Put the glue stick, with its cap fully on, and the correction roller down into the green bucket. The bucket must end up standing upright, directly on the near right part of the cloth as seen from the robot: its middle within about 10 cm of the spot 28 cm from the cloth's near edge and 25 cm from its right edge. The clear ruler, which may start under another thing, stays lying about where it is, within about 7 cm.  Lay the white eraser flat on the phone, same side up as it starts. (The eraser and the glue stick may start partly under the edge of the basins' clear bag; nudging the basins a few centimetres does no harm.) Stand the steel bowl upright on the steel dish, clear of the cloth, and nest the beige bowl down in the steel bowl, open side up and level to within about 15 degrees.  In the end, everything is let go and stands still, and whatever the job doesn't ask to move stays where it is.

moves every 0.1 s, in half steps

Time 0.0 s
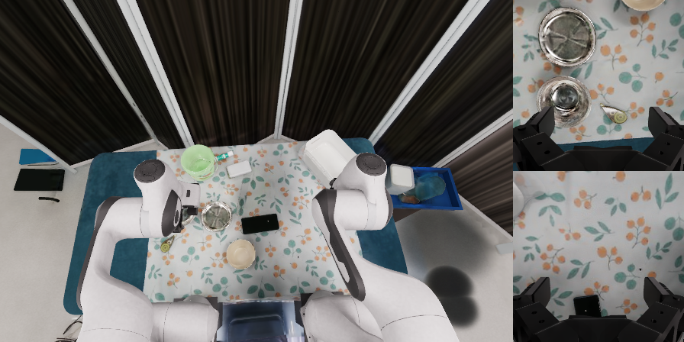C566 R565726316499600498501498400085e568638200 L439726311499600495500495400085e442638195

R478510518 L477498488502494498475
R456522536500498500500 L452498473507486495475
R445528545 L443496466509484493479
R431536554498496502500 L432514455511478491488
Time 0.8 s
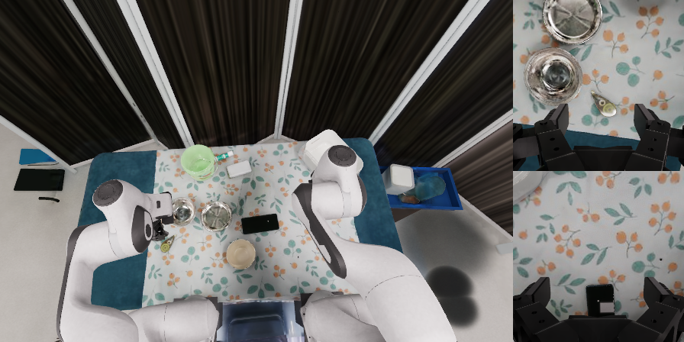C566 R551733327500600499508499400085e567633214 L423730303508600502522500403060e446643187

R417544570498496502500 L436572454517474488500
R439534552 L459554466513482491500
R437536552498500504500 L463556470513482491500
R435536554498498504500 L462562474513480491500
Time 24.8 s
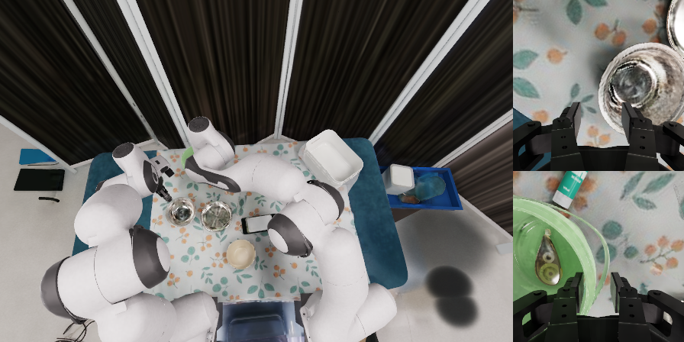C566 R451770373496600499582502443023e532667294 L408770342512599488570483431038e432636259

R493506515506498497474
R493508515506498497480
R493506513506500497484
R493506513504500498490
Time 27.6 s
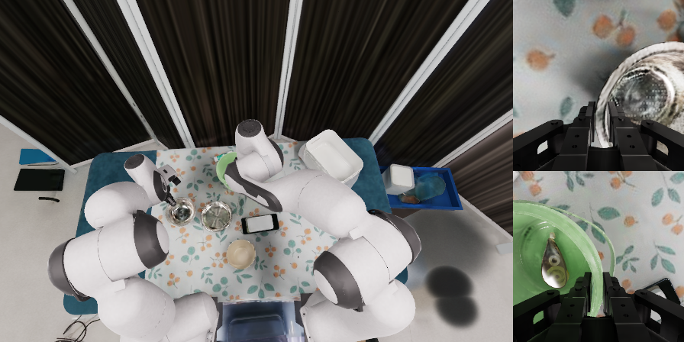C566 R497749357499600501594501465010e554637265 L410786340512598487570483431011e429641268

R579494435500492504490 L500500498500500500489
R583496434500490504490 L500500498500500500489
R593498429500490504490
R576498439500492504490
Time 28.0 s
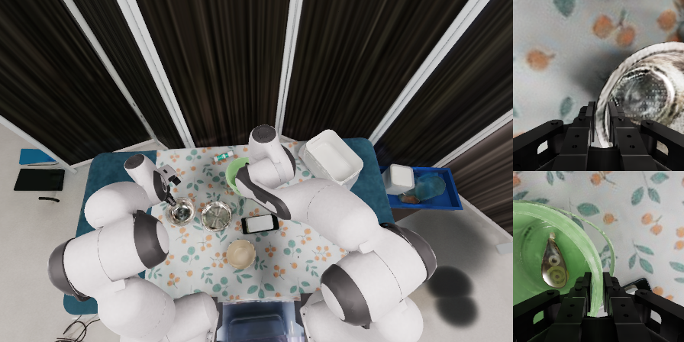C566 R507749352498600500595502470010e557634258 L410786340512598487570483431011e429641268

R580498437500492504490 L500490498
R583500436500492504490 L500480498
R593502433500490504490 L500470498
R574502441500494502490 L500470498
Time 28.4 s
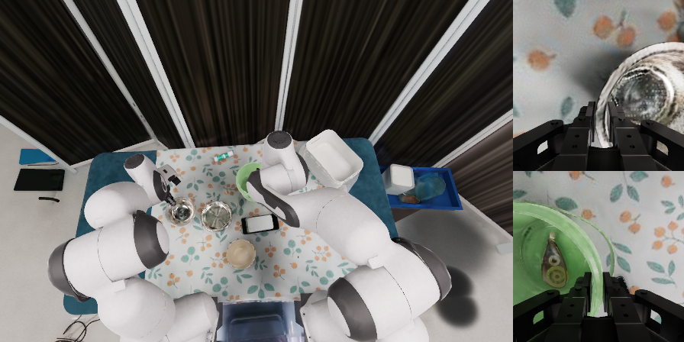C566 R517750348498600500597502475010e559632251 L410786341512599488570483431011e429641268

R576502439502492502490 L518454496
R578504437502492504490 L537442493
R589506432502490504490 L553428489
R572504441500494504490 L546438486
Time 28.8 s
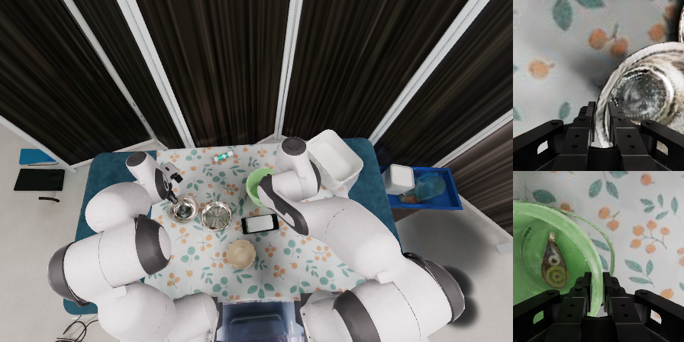C566 R528751343499600500598501480010e561631244 L414781342512599489571484431011e431639265

R574506439500492504490 L558444483
R576506437502492504490 L568454478
R587510434502490504490 L582460478
R568508442502494504490 L564466478
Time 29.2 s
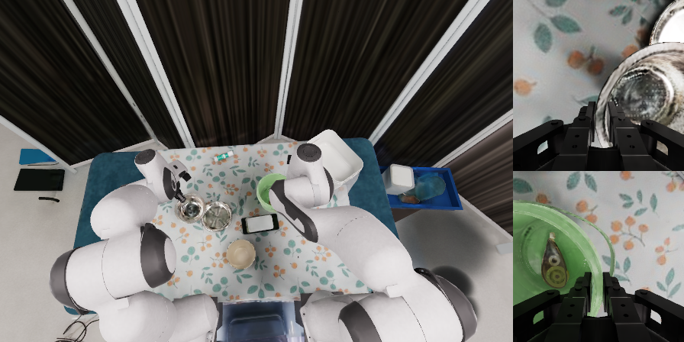C566 R539752338499600499599501485010e563631238 L424777342512599489570484431011e434637261

R570510440502494504490 L566470478
R572512439502492504490 L568474478
R583514434502490504490 L578476479
R566512442502492504490 L560478482
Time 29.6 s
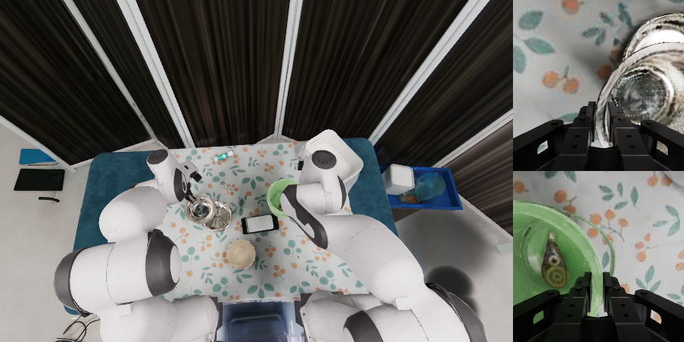C566 R549754333499600499599501490010e565631233 L434776340512599488570483431011e437636260

R570514442502492504490 L564484484
R572516441502492504490 L564490484
R576520439502490502490 L568494486
R566518444502492502490 L555494489
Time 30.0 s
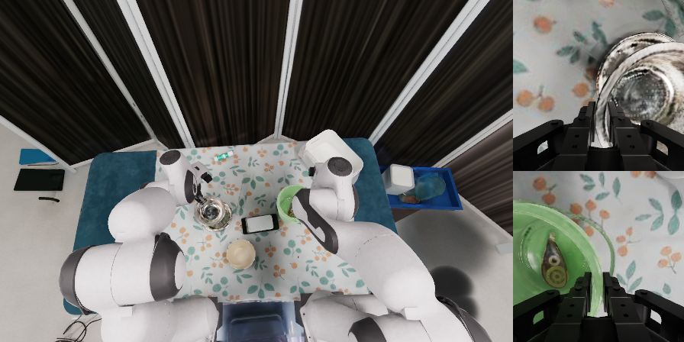C566 R558756329497600499600503494010e566631229 L444777339512598487570482431011e440636259

R557520449502494500490 L535492493
R547522454502494500490 L513488495
R542522456 L500488496
R538522459 L496486498
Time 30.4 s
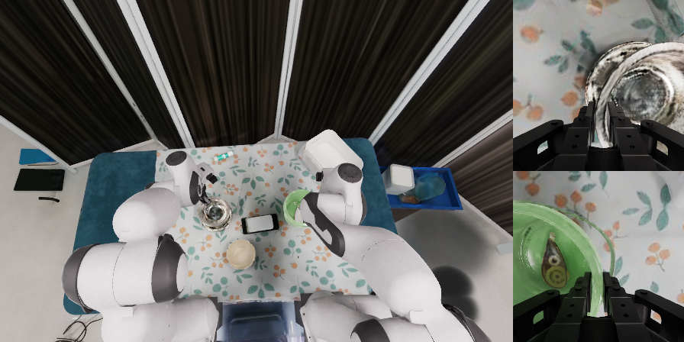C566 R565759326496600499600503497010e567631227 L448777338512598487570482431011e440636259

R534520461502496500490 L496486498
R530516465 L496486498
R528514464 L496486498
R525512466 L496488496
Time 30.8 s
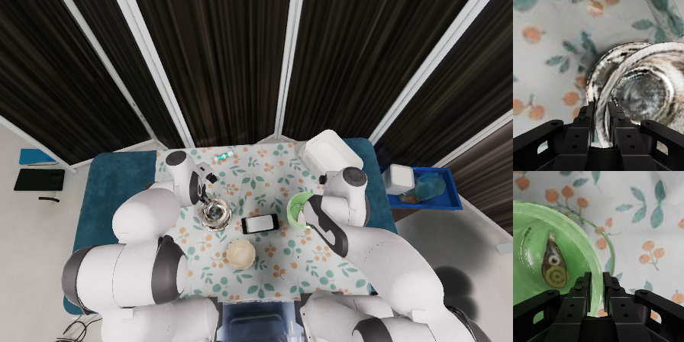C566 R568761324496600499600504498010e567631227 L447776339512598488570483431011e441635258

R525512466500498498490 L498492496
R523512468 L498496496
R519510470
R515508471
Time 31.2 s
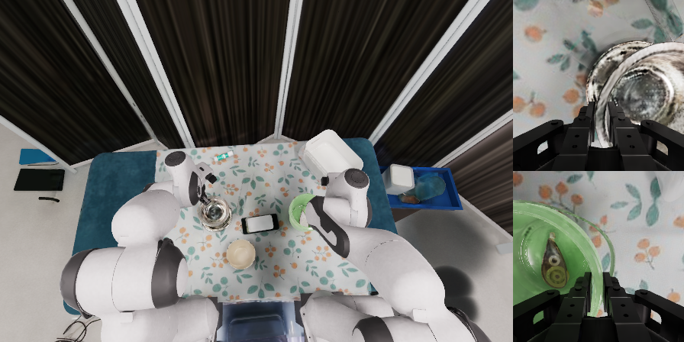C566 R570762323497600499600503499010e568631227 L447775338512599488571483431011e441635257

R511506473
R510506475
R510506475
R510506475
R508504477
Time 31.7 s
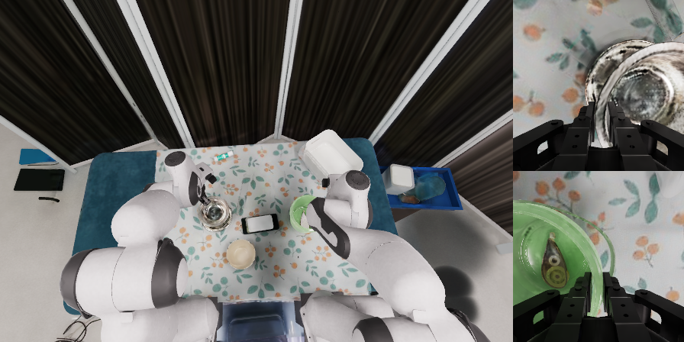C566 R571763321497600499600503499010e567631227 L447775338512599488571483431011e441635257

R504500482
R501498490
R498496498
hold
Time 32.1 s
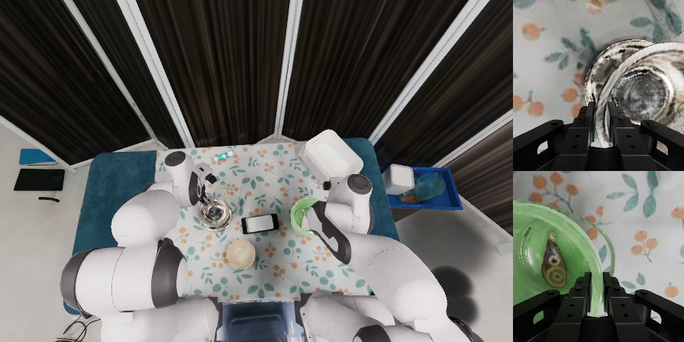C566 R571762319497600499600503499010e567631224 L447775338512598488571483431011e441635257

hold
hold
hold
hold
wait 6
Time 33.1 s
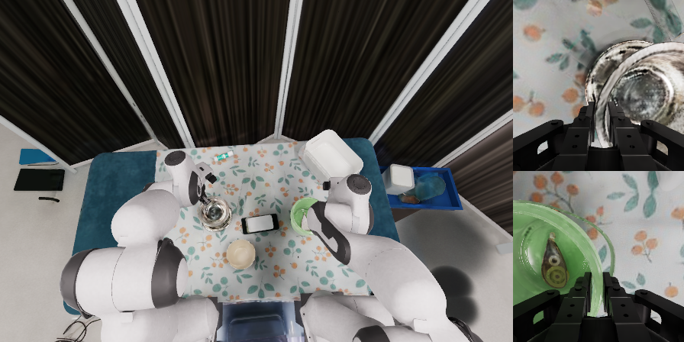C566 R571762319497600499600503500010e567631224 L447775338512598488570483431011e441635257

hold
R500500504
R500498504
hold
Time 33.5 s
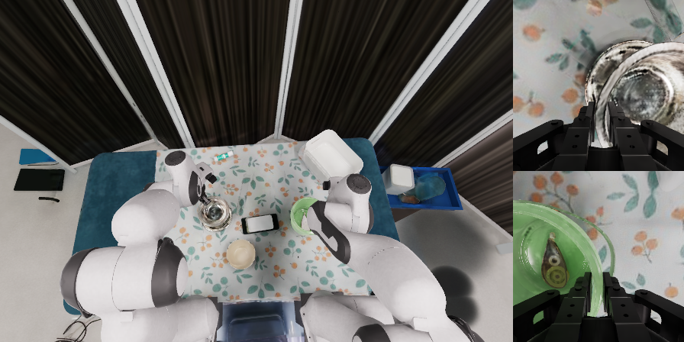C566 R571762320497600499600503500010e567631224 L447775338512598487570483431011e441635257

hold
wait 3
R498514498500498500490 L500520498
R496528496 L500538496500496500490
R496534496 L500548498
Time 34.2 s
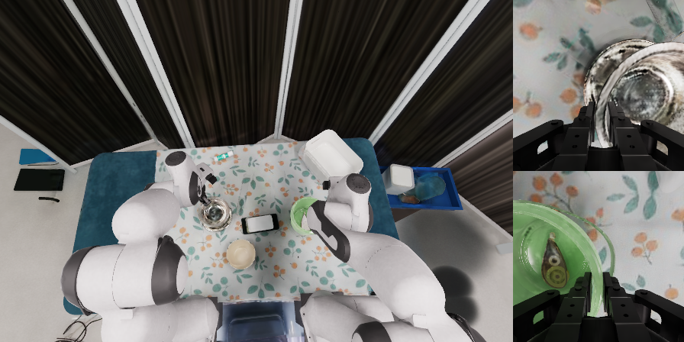C566 R571764320497600499600503500010e567631226 L447777338512598486571482432011e440636259

R496538496 L498550502
R495532493 L500542504
R495526493 L500532504
R495518493 L499520506
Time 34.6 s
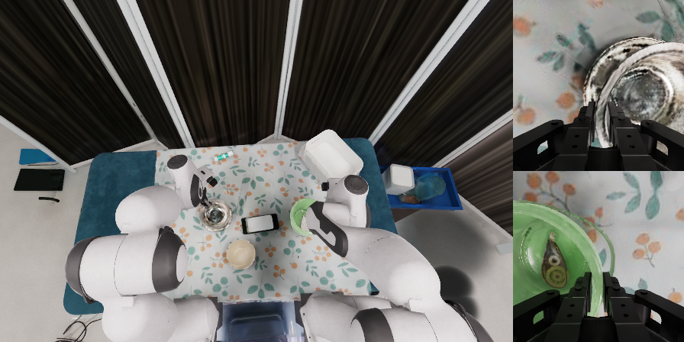C566 R571768320498600498600502499010e567631230 L447783337513598485571480432011e440637263

R495510493 L497510508
R495506493 L497506508
R495504493 L497504508
R495504493504498502524 L497504508506498503521
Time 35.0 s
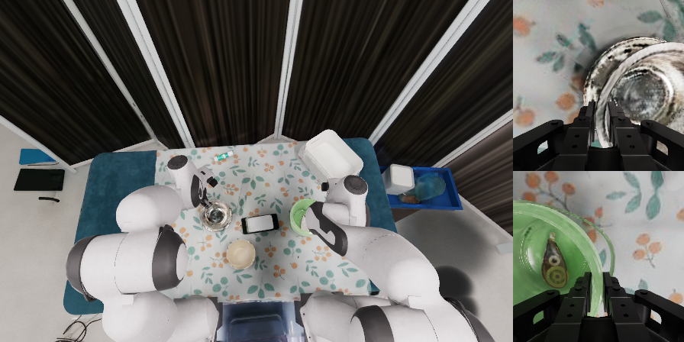C566 R571768320498600498600502499010e567631231 L447784337513598486571481432011e439638264

R495504493504498502524 L497504508506498503521
R495504493502498502523 L498504504504498502520
R495502493502498502514 L500504500502500500512
R494466495502498502506 L496472500
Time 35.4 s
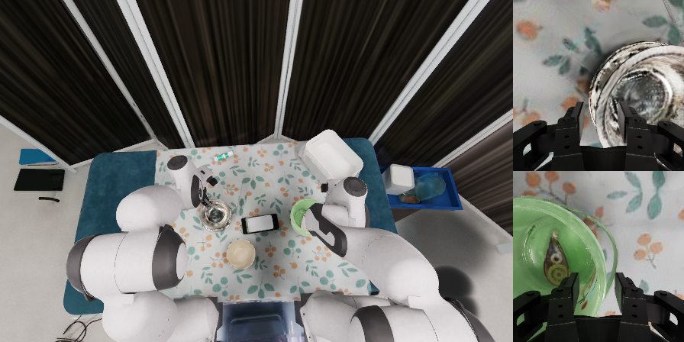C566 R571769320498600499600502500034e567631230 L447784338513598488572482433032e439638264

R498432496 L492440503
R479398510500504502514 L465416491502500502500
R462376522500508500514 L438400474502500504500
R438394538500516500514 L426410459502502504500
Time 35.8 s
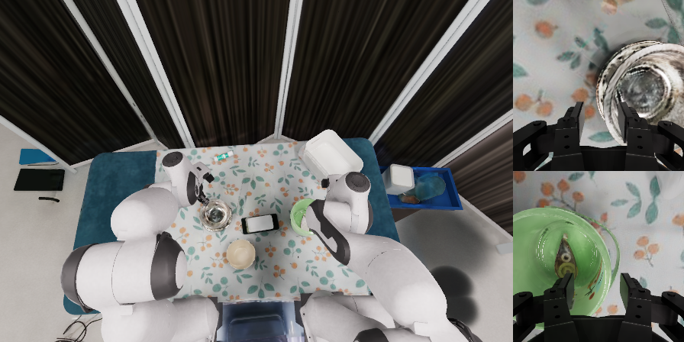C566 R568758322497600501600503500046e567631223 L443776340512599490573484434032e440636259

R423424545500522498505 L423430446501504506500
R415456546498526498500 L429448439501506506500
R439480530494522499500 L453468445500508504500
R440492534492522499500 L459474448500508504500
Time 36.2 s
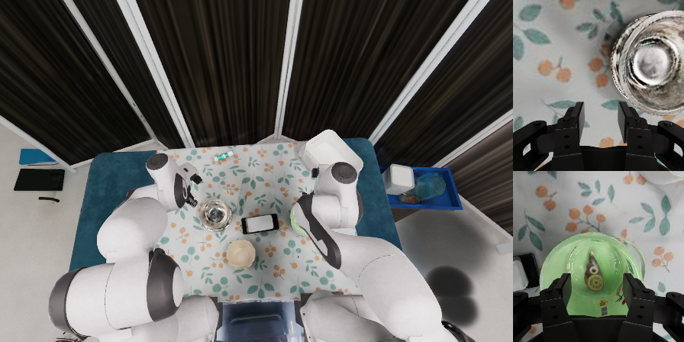C566 R557750328498600505600502491048e566632221 L433770336510599492575487435032e440633250

R438496542492526499500 L461476450500510504500
R427498553494528499500 L455474449500510504500
R437498544494522499500 L462476456500508502500
R433502550496524500500 L462476458500508502500
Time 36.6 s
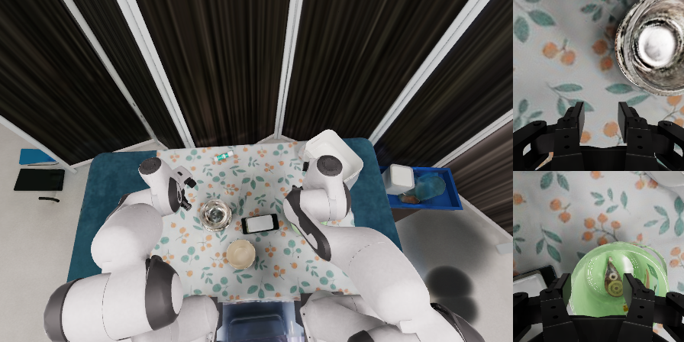C566 R549749333499600505598502482048e564631227 L428769332509599493574489434032e440632246

R431506554496526500500 L464478458500508502500
R422508563498530498500 L460480456500508504500
R437508552498522498500 L470482461500508502500
R436510556498522498500 L470482461500508502500
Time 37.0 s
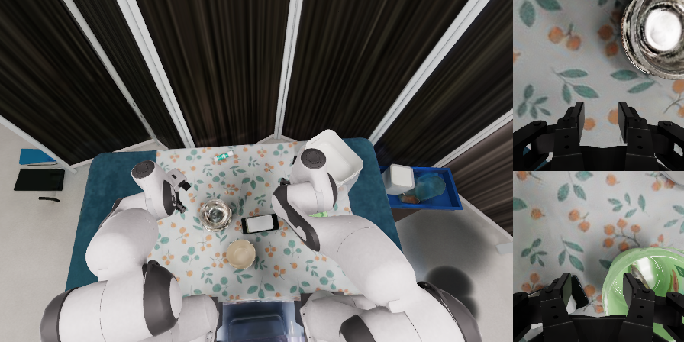C566 R538750339499600506596503472048e562631234 L423768329508600494575490434032e440631243

R436512560500524498500 L471482463500508502500
R427512567500528496500 L468480461500508504500
R445510555500522496500 L475482465500508502500
R440514559500522496500 L475482465500508502500
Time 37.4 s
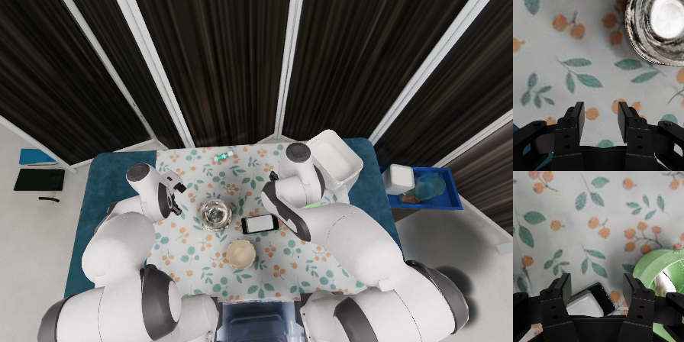C566 R529751345499600507593503462048e561631243 L420767327507600494575491434032e440631241

R436516562500524496500 L475484465500508502500
R427516567502526496500 L473486465500508502500
R442514557500522496500 L479486468500508502500
R438518558500522496500 L479486470500508502500
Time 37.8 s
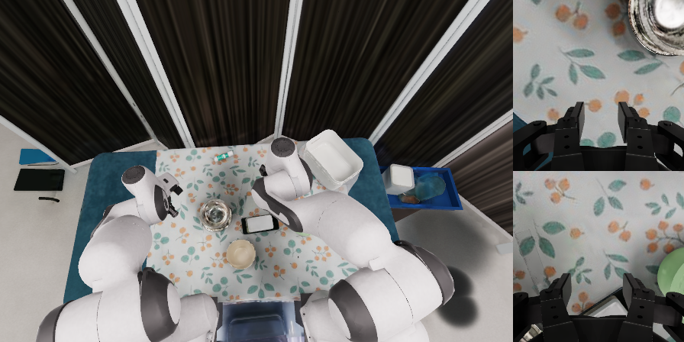C566 R519752351500600508588503453048e559633251 L417766325506600495575492434032e440631239

R436520564502524496500 L479486470500508502500
R427520569502528496500 L477488470500508502500
R442516559502522496500 L481488472500508502500
R440520561502522496500 L483488472500508502500
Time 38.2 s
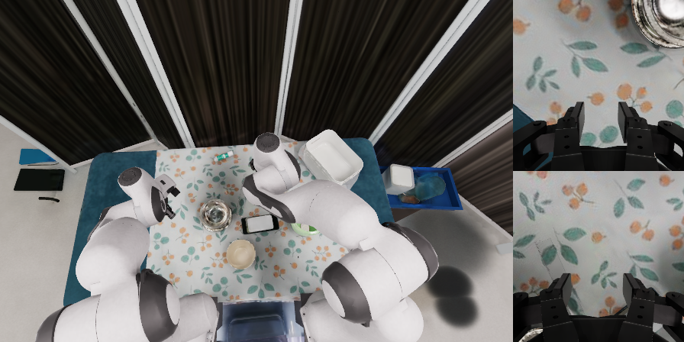C566 R510754357501600509584504445048e557635260 L414766324506600495575492434032e440631238

R438520564502524496500 L483488472502508502500
R429522570502528496500 L483488472502508502500
R446518557500522496500 L485488472502508502500
R446522559501524494500 L484488474502508502500
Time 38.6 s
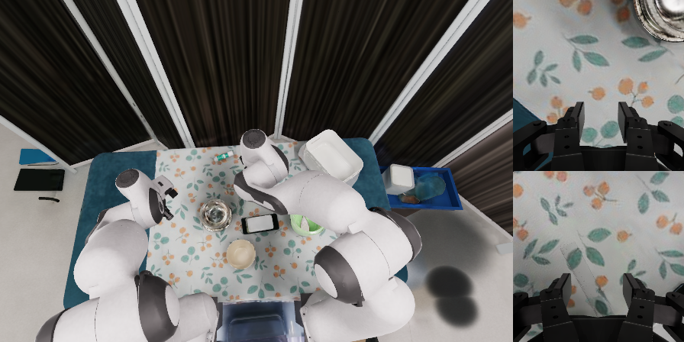C566 R499757363501599512578506438048e554639269 L412766322506600495575492434032e440631237

R446524563501526494500 L484488476502508502500
R439524571501528492500 L482488476502508502500
R454520558501524492500 L486490477502508502500
R452522562501524492500 L486490477502508502500
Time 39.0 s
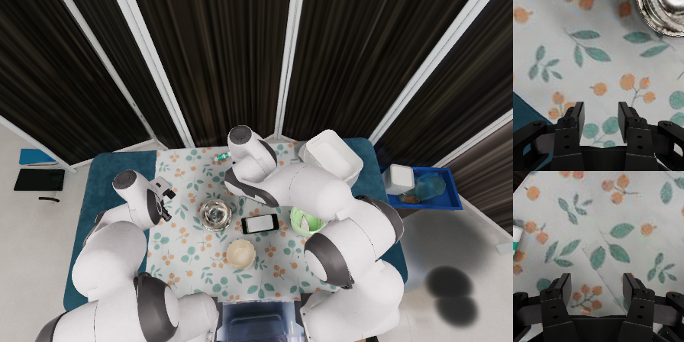C566 R489759369502599512572507431048e550644276 L411766321505600495575493434032e440631237

R450524565501526492500 L486490477502508502500
R441526573503530492500 L486490479502508502500
R456522562503524492500 L488490479502508502500
R454526564503524492500 L488490481502508502500
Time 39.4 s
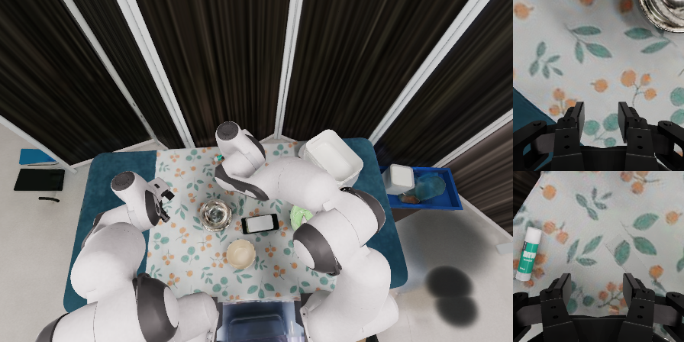C566 R480762375503599513565508424048e545650283 L409765321505600495575493434032e440631236

R451528568503526492500 L488490479502508502500
R445530575505530492500 L486490479502508502500
R458526564503524492500 L488490479502508502500
R455530566505526492500 L492490481502508502500
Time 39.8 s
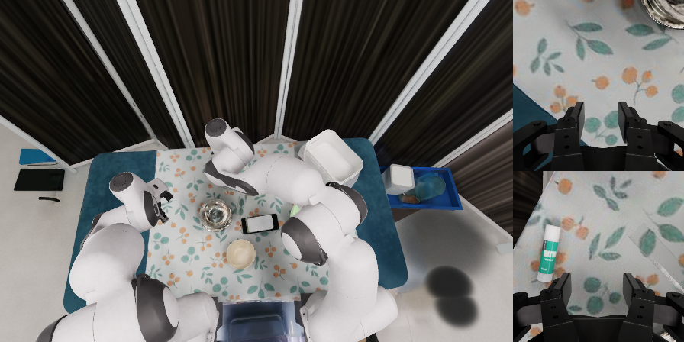C566 R471766381503599514557510419048e539657289 L408765320505600495575493434032e440631236

R453534570505528492500 L494492483502508502500
R451534574505530492500 L496492484502508502500
R460530564505524492500 L496492484502508502500
R466532559505522492500 L495492485502506502500
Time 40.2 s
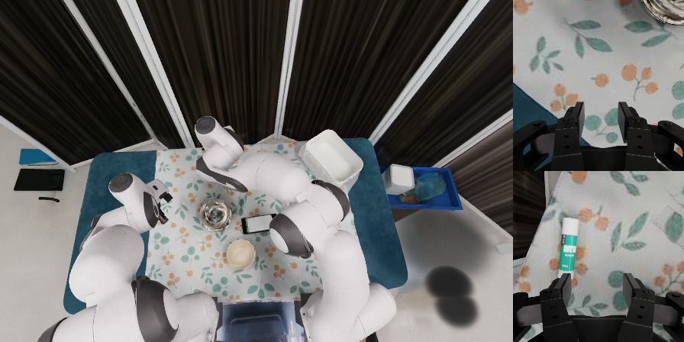C566 R462770386504599515550511414048e533666293 L408765319504600495573494432032e440631234

R477532556505520492500 L497492490
R485530553505518490500 L499494494
R489526547505516490500
R494522544503514490500
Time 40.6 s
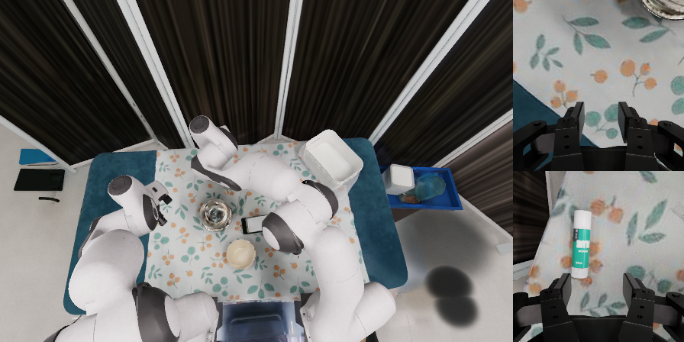C566 R457774390505599516546512412048e529673296 L408764318503600496573495431032e441631232

R498518538503514492500
R501516536503514492500 L500504502
R503514534503512492500 L500504502
R503514532503512492500 L500504502
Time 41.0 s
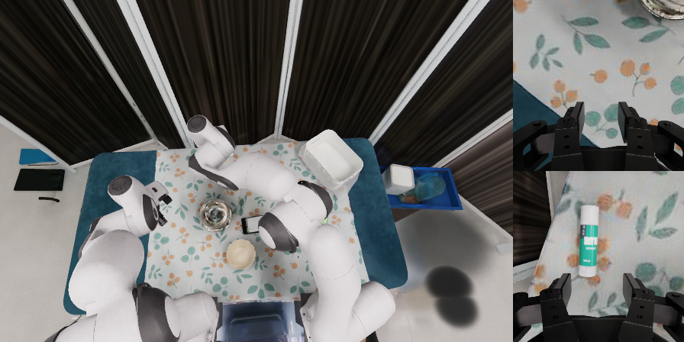C566 R455776392505599516544512411048e527678297 L408764317503600496573495431032e441631232

R503514530503512492500 L500504502
R507510527503512492500 L500504502
R512508523503512492500 L500504502
R516504522503510492500 L500504504
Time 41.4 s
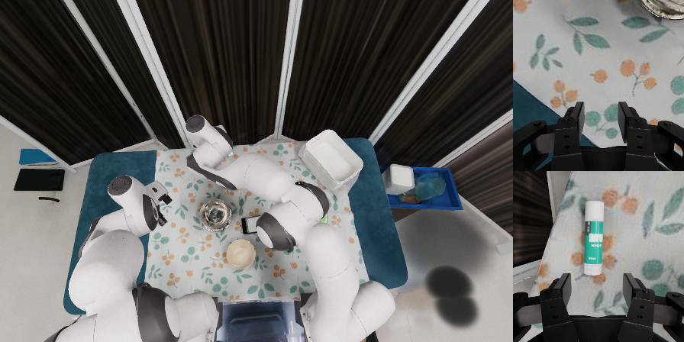C566 R453777394505599516543512410048e526681298 L408764317503600496573495431032e441631232

R518502520503510490500 L500504504
R520502520503510490500 L500502504
R518502518503510490500 L500500504
R514502517503506494500 L499500506
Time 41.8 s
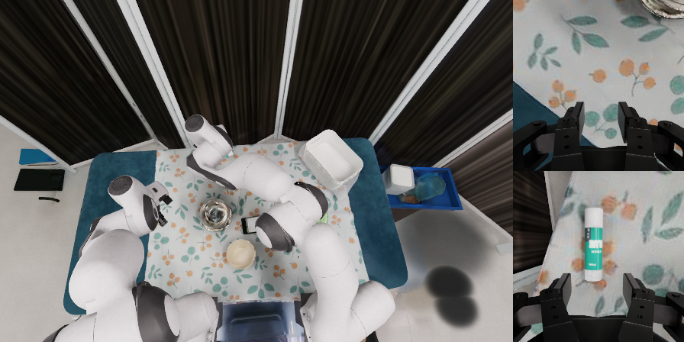C566 R455777395508598517541512409048e525682298 L408764317504600496573494431032e441631232

R509500513 L499498506
R503500508 L499498506
L500498504
hold
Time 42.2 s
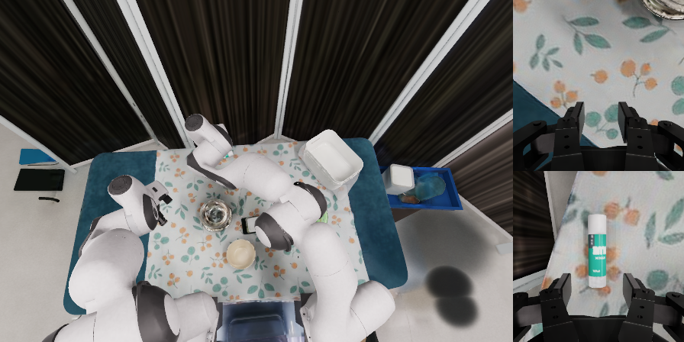C566 R456778396510598517540512409048e525683299 L408764318504600496573495431032e441631233

hold
hold
R500500496
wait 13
R502496500
R502496500
R503526506
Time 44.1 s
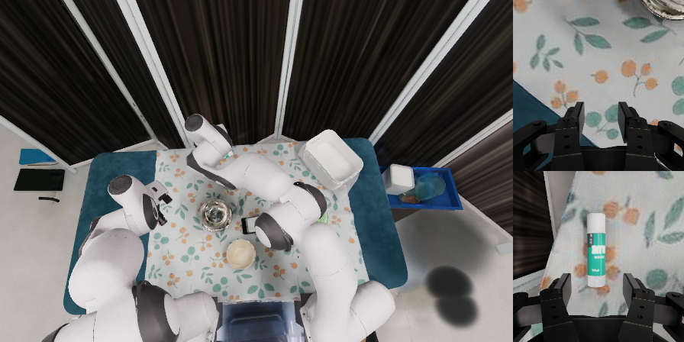C566 R456778396510598517540512409048e525684299 L407764318504600496573495431032e441631233

R507556511
R505562515
R504576520
R502578524
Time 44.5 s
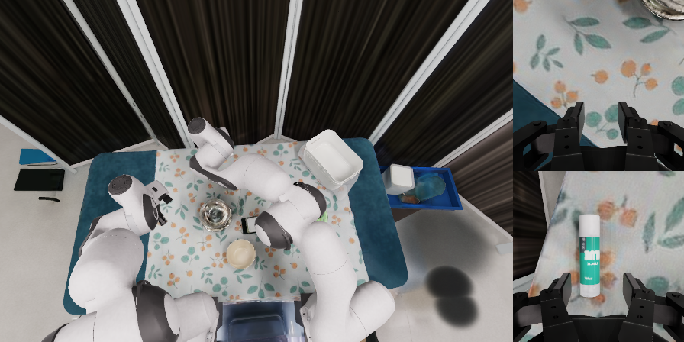C566 R458785396510598515540510409048e525686300 L408764318504600496573495431032e441631233

R498568526
R495554528
R491534527504498500495
R489518527506498501495
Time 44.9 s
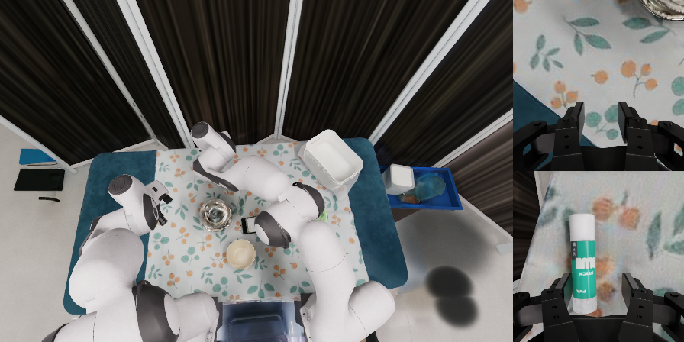C566 R459792396510598515540510409045e525690301 L408764318504600496573495431032e441631233

R488510525506498503492
R490510523504498502495
R490510523504498500491
R490512521504500500495
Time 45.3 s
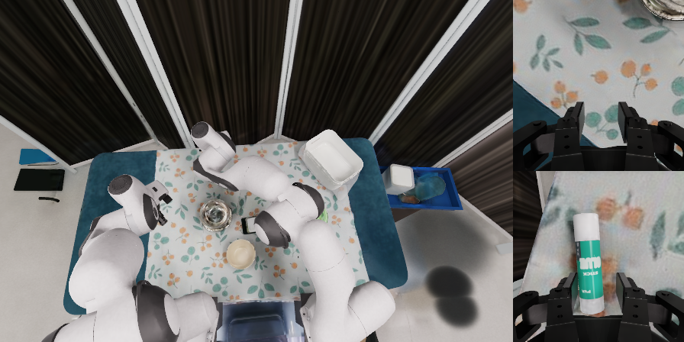C566 R458792397510598515540510409034e524691301 L408764318504600496573495431032e441631233

R490510519504498500464
R493506515504498500467
R491498511504498500471
R493496507502500500478
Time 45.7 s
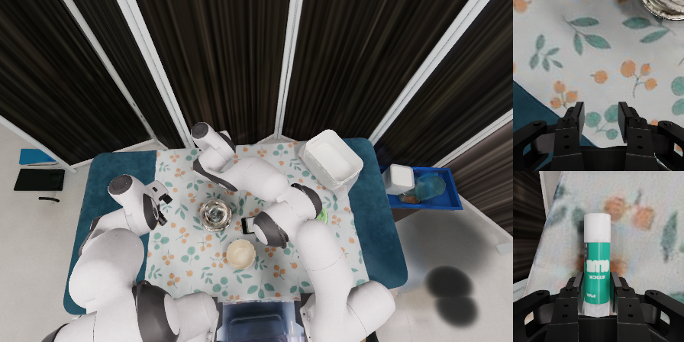C566 R458794399510598517540512409023e524693302 L408764318504600496573494432032e441631233

R496480504502500500478
R500462500500500500478
R517440486498500502490
R535424469
